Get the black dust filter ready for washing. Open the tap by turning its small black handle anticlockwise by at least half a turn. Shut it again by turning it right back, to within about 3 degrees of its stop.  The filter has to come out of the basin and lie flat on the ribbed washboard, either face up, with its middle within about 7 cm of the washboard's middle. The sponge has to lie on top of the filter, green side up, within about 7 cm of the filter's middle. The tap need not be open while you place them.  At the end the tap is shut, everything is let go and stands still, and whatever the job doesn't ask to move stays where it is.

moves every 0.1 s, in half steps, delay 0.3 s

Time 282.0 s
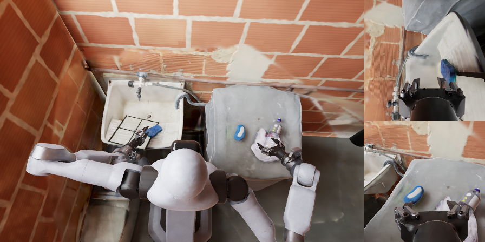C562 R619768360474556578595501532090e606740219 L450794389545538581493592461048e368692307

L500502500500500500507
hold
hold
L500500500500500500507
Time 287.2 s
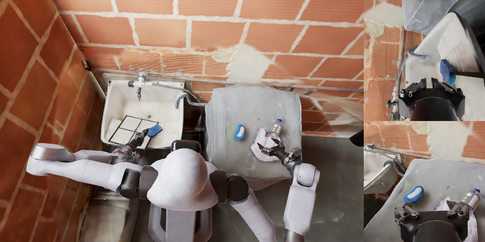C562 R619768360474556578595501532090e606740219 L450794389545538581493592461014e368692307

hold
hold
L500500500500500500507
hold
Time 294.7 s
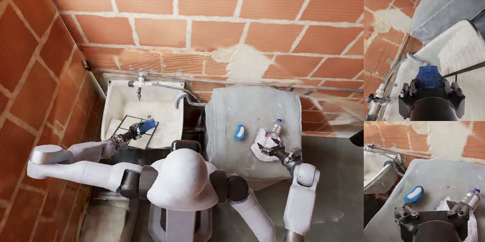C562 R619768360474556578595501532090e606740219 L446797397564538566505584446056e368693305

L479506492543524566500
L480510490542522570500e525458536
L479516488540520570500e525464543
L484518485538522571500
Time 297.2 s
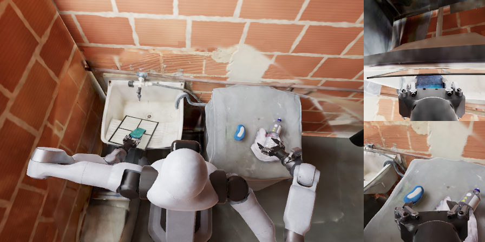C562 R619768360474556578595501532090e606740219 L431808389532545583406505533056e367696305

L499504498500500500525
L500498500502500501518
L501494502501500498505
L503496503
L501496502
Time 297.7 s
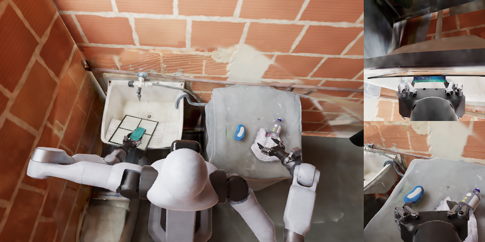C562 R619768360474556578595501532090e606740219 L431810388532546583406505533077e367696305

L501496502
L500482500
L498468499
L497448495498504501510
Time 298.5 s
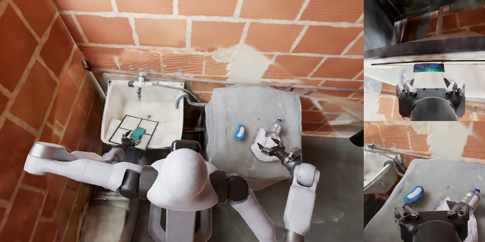C562 R619768360474556578595501532090e606740219 L430802388533547582406506534084e371684306

L490450485489510503500
L496478493494504500500e515478456
L496490501e496502463
hold
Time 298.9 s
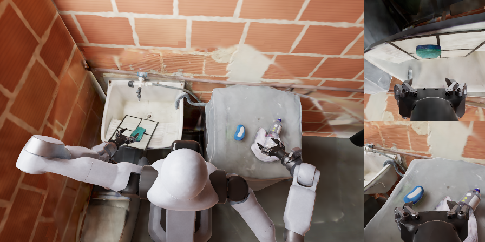C562 R619768360474556578595501532090e606740219 L428787384539555573410509542088e384661301

hold
hold
hold
hold
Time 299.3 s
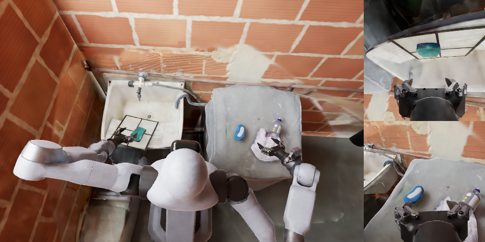C562 R619768360474556578595501532090e606740219 L427785383540556572410509543088e386658296

hold
hold
hold
hold
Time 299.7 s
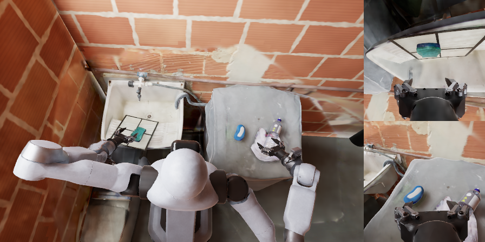C562 R619768360474556578595501532090e606740219 L427785383540557572410509543088e386658296

hold
hold
hold
hold
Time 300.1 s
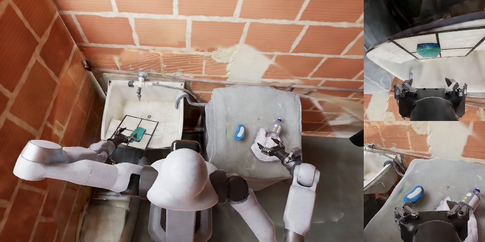C562 R619768360474556578595501532090e606740219 L428785383540557572410509543088e386658296

hold
hold
hold
hold
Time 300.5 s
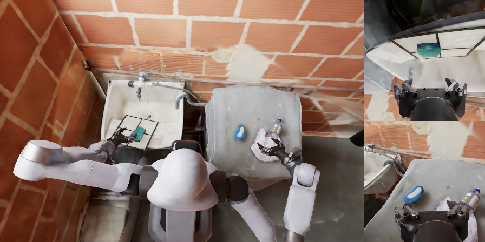C562 R619768360474556578595501532090e606740219 L428785383540557572410509543088e386658296

done
